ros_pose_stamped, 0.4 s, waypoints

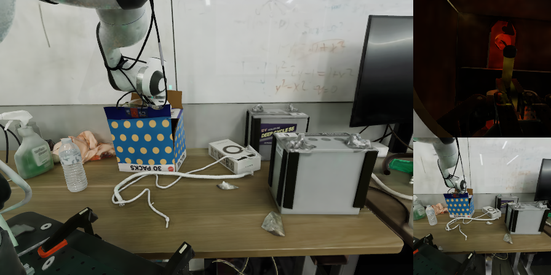R 644 344 92, -10 18 -98, 93 36 -3, 13. Camera -3 -250 425, 84 42 -34, 44 -90 -1
pose: {position: {x: 0.6441, y: 0.3436, z: 0.0916}, orientation: {x: -0.564, y: -0.820, z: -0.045, w: 0.091}}
gripper: {position: 0.0134}

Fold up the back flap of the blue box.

pose: {position: {x: 0.6475, y: 0.3472, z: 0.0903}, orientation: {x: -0.559, y: -0.823, z: -0.058, w: 0.088}}
gripper: {position: 0.0239}
